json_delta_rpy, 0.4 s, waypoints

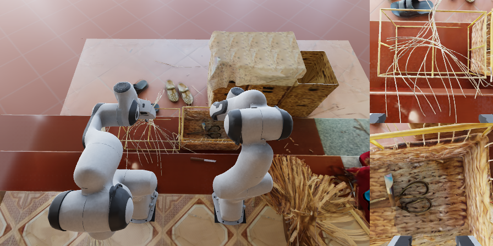R 453 -263 244, -3 2 -100, -10 -99 -1, 38. L 328 250 447, 1 -2 -100, 1 -100 2, 78. Camera -181 -9 1385, 47 1 -88, 1 -100 -1

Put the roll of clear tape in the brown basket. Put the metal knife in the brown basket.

{"right": {"position": {"x": -54.1, "y": -164.1, "z": 1.2}, "rotation": {"roll": 0.7, "pitch": 0.8, "yaw": -21.4}}}
